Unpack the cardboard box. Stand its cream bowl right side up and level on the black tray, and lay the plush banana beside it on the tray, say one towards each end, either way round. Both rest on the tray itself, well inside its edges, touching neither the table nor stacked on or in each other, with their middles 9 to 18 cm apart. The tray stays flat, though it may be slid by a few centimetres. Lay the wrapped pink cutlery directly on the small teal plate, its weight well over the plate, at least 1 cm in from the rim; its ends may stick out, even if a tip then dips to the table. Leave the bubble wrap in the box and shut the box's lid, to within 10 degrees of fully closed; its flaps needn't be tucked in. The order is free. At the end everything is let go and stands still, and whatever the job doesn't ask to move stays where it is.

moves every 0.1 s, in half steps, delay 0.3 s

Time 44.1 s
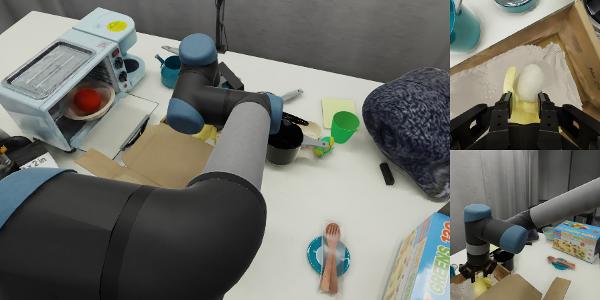C553 R492668402508597521556513418030

R408438322496478499490
R399464306496476499490
R395478299496474499490
R393486294496474499490
R394488292496474501490
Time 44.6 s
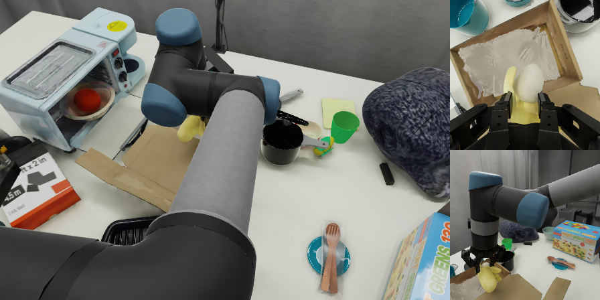C553 R483649386507598520562512422030

R394490292496474501490
R394492292496474501490
R394492292496472499490
R398520301494474499490
R403548308494474499490
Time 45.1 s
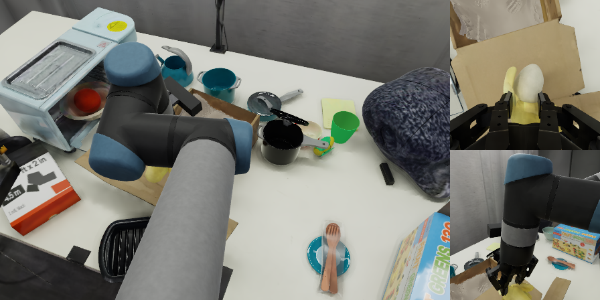C553 R467647355504598518572510431030

R426596352496480499490
R448636393498486500490
R468648436500492500490
R483648466
R482620486
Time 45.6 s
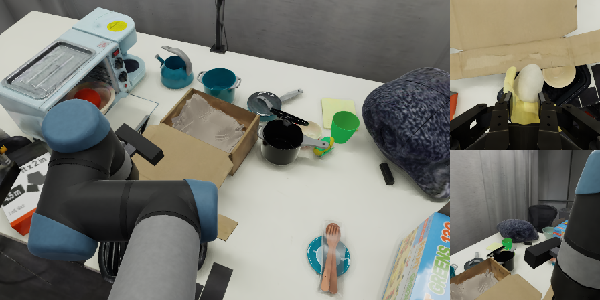C553 R452652327502599515580507441030

R480592500
R483560503
R487536503
R492520500
R496510499
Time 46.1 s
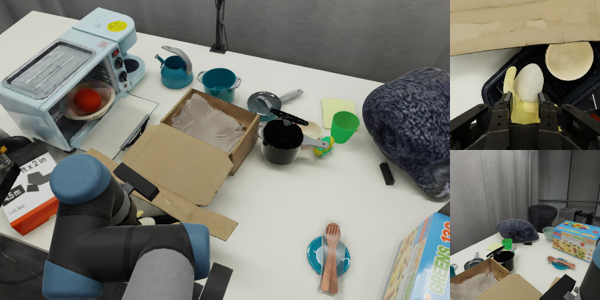C553 R448672322502599516582507443030

R498504498
hold
hold
hold
hold
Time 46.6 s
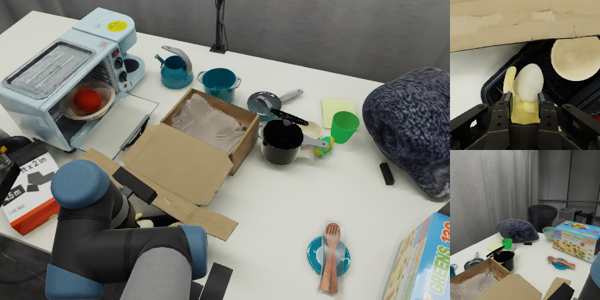C553 R447675322502599516582507443030

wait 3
R497512504
R495526505
R493538507
R491548506
R493548505
R493546503
R496544501
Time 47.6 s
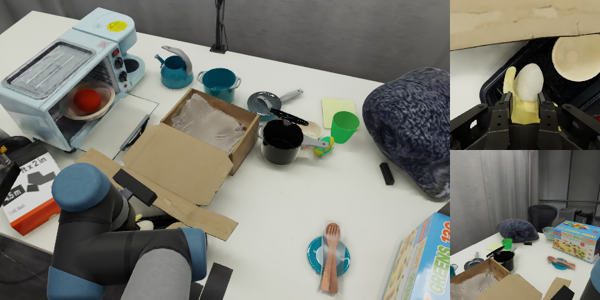C553 R446677323502599516582508443030

R498540500
R498532500498498498523
R498522500498498498523
R498514500498500500523
R498510500498500500523
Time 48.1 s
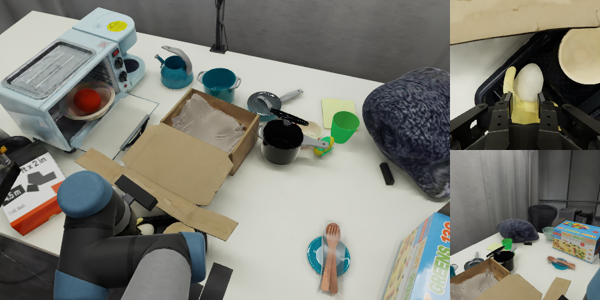C553 R445683323502599516582508443029

R500506498498500500520
R500506500500500500505
hold
hold
hold
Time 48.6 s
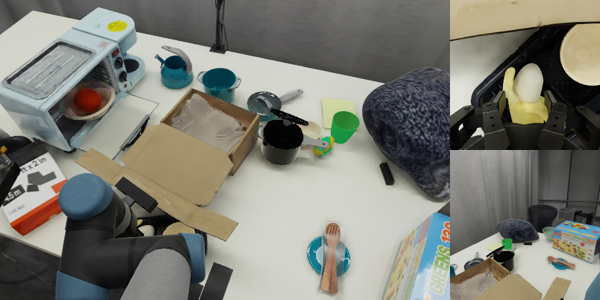C553 R445685323503599516582507443052

hold
hold
hold
hold
hold
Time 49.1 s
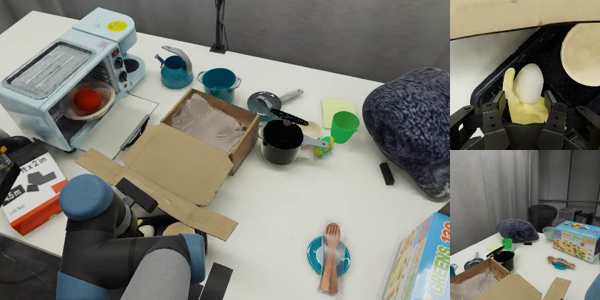C553 R445686323503599516582507443052

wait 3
R501476494
R502456488
R504424480
R507398475
R514374470
R521358468
R545352489506496511500
R569352512514494523500
R609378547526486542500
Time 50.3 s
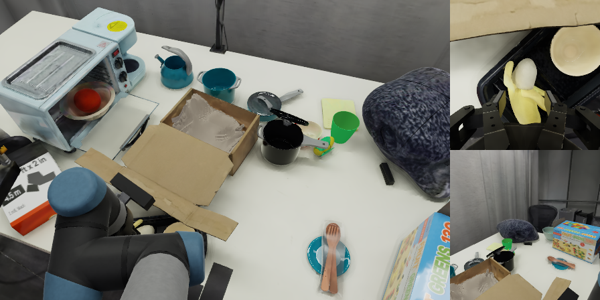C553 R446675320503599515582507443052

R642402574535482558500
R667424594545478570500
R685440603549476578500
R694446607553476580500
R700450609554476583500
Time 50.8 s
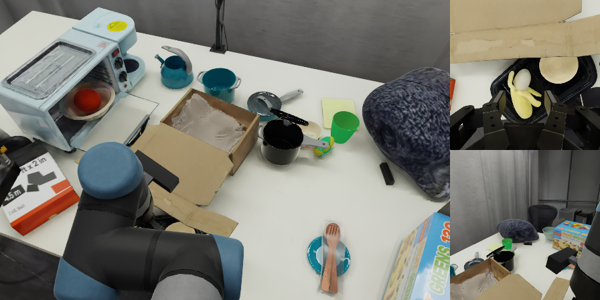C553 R458656323486596522582524448052

R701460607556476585500
R701472607557476589500
R679520592545482570500
R658566577535490550500
R621600558521496529500
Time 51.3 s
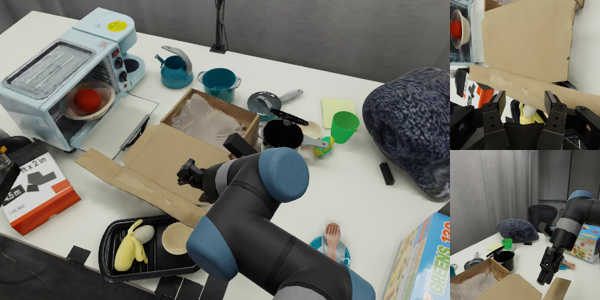C553 R484649338444574538568567471052

R586620538511500515500
R556610524507500507500
R538594516
R525564509
R515540505
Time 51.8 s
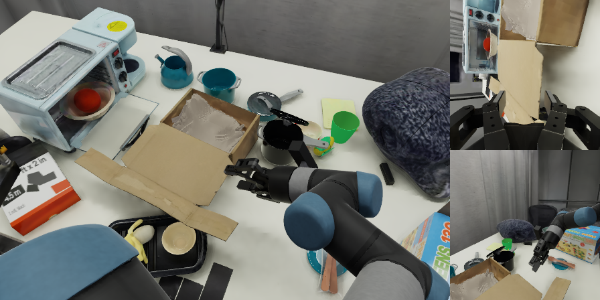C553 R505658349425550544550586487052

R510522502
R506512501
R506506501
R504504501
hold
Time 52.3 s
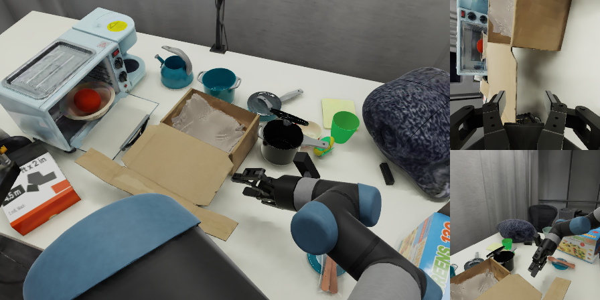C553 R508668350425549545549586489052

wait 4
R482500510
R463502523
R435506540498500500495
R409510553498500500495
R405508556495504503493
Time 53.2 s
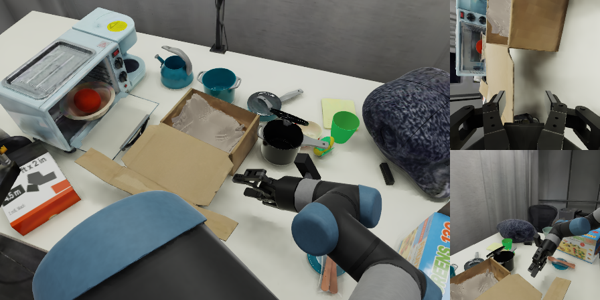C553 R509668351425548545549586488052

R405504554491506506490
R426496540482512510493
R448490526474516517494
R469484514467520520492
R482480507463522523495
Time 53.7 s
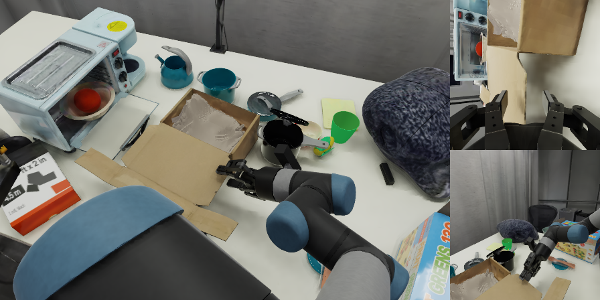C553 R498669358425549545548587486046

R491476504460526524495
R495470505456528528495
R499464506449532530500
R500458508444536535500
R503454513439540540500
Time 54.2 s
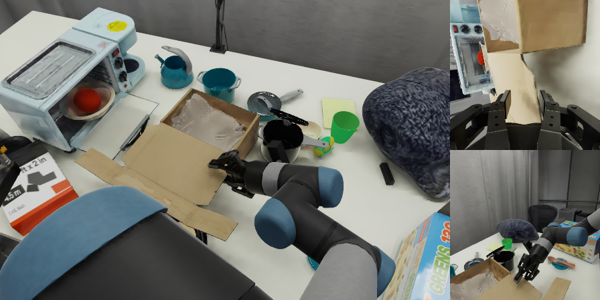C553 R493667360425549545536587467038

R505450517433544545500
R510450522430544551495
R513448527429546555495
R518450532428546561492
R523452537428544563492
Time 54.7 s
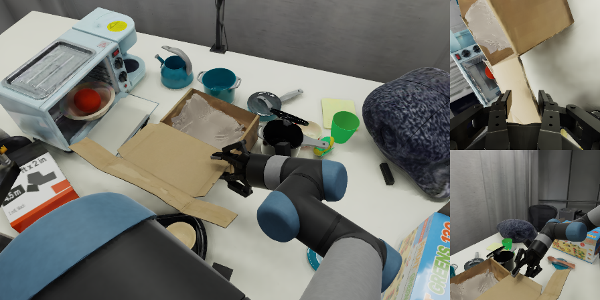C553 R494662362425548545511577437037

R526458542427542567492
R528464544429542567493
R529472547427540565495
R529480547426538562500
R531488549423536556500
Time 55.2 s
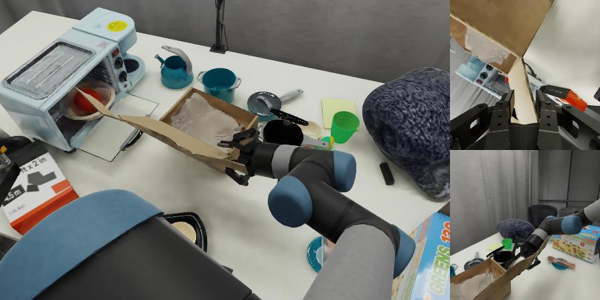C553 R497655366421541547473545415029

R531494549422536551500
R529502547421534545500
R527508546422532539500
R522512541426532534500
R517516536429530528500
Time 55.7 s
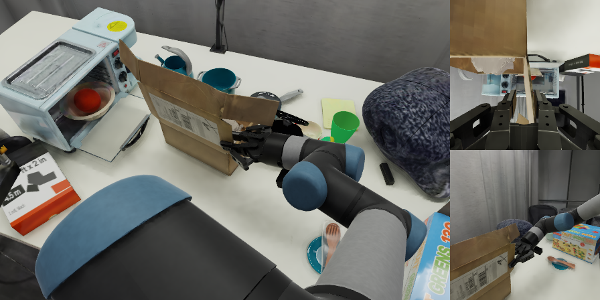C553 R501653373419534548448499414025

R514518531432530525500
R512518529434528523500
R511518525441526520500
R512516521447524518500
R511516517456520515500
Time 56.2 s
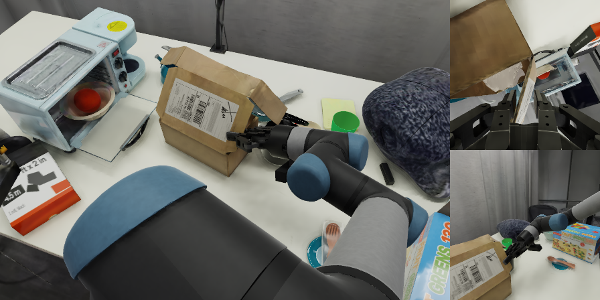C553 R505655379421538548439458433025

R512514513465516513500
R512514509469514510500
R513514507474514509500
R513514505474512509500
R516514503476512509500
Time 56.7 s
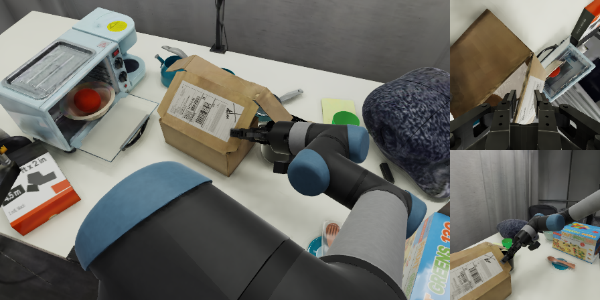C553 R507657382423543547437437454025

R518514504476512509500
R520514502476514509500
R520514500476514509500
R523514499476514509500
R523514499478512510500
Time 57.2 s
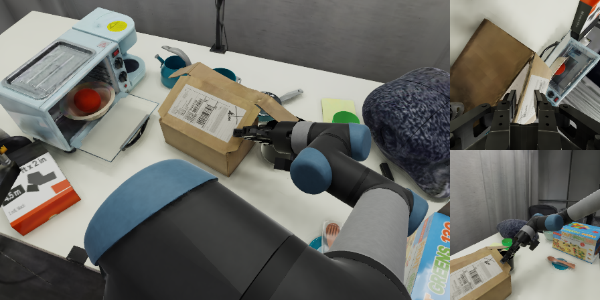C553 R509659382424546546438429467025

R523514497478512510500
R517512497484510507500
R513508499489506506500
R508506500493504503500
R504504501
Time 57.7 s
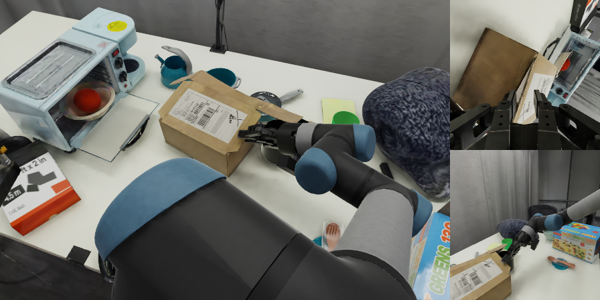C553 R512661382424547545440422481025

hold
hold
R514490493
R528480485
R540462474
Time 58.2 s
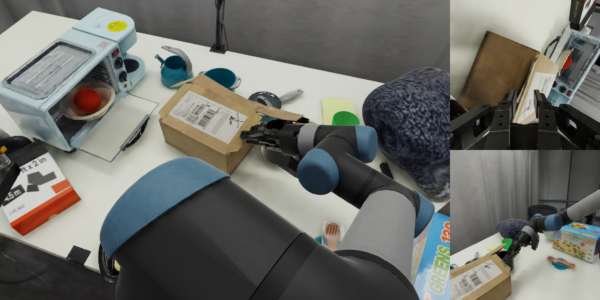C553 R513662382425548545441421485025

R548444463
R531412449502500498507
R511386439502500498507
R482366421502500498520
R457356403502500500520
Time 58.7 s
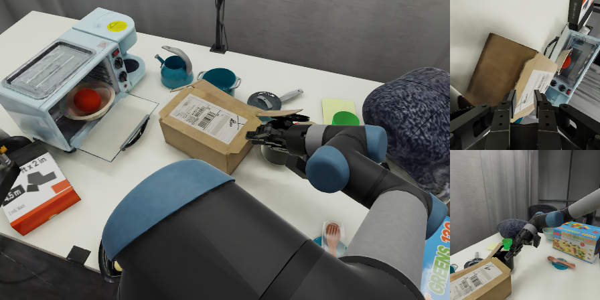C553 R518659379425548545441420486025

R439370387500498500536
R427386377500498500534
R428410383500498500538
R433428390500500500534
R445448411500500500530
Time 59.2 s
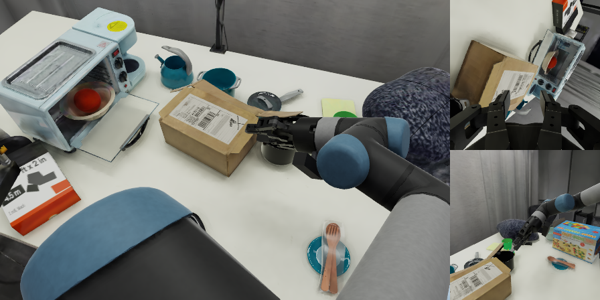C553 R515640367425548545441421485043

R456460428500500500519
R469474451502500498510
R480484469502500498506
R487490483
R492496490
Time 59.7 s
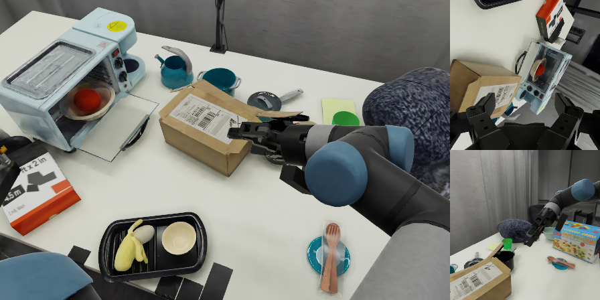C553 R507630353425548545441420486081

R493498494
R495498495
R496498497
hold
hold
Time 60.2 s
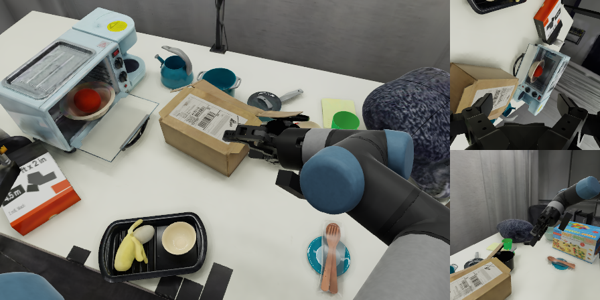C553 R505629350425548545441421485085

hold
hold
hold
hold
hold
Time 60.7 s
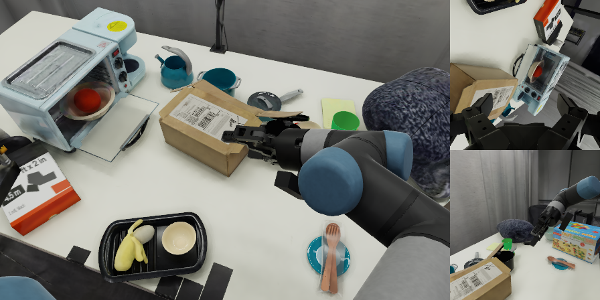C553 R505629349425548545441421485085

hold
hold
hold
hold
hold
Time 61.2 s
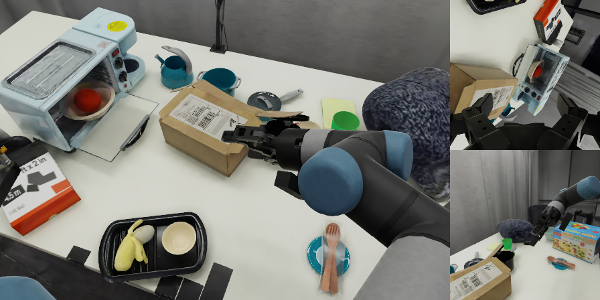C553 R505628350425548545441421485085

hold
hold
hold
hold
hold
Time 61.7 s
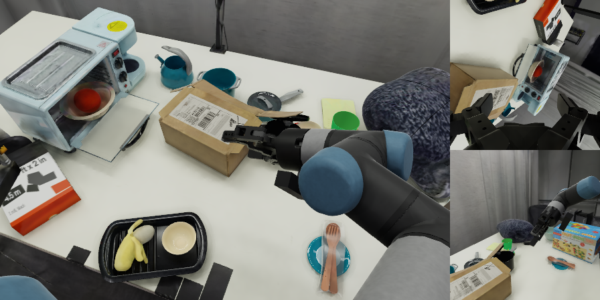C553 R505628350425548545441421485085

done
